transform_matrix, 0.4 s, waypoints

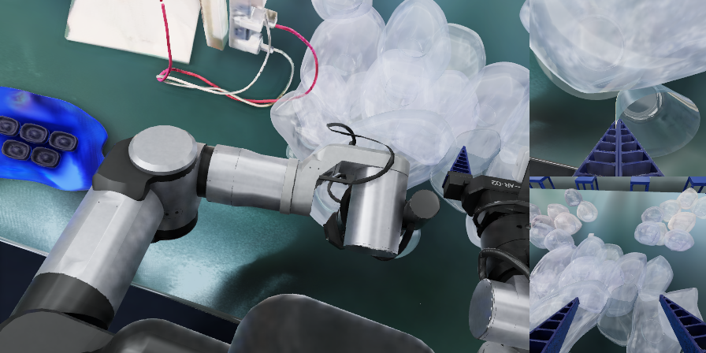R 443 -208 227, 82 14 -55, 17 -99 0, 103. L 299 -76 63, 4 -8 -100, 50 -86 9, 2. Camera 136 37 1108, 19 7 -98, 34 -94 0
right matrix: 0.544 0.172 0.821 0.443 0.093 -0.985 0.145 -0.208 0.834 -0.003 -0.552 0.227; gripper: 0.103
left matrix: 0.863 0.504 0.040 0.299 0.505 -0.860 -0.076 -0.076 -0.004 0.086 -0.996 0.063; gripper: 0.002

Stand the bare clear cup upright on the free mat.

left matrix: 0.863 0.503 0.043 0.301 0.505 -0.860 -0.080 -0.055 -0.003 0.091 -0.996 0.153; gripper: 0.000
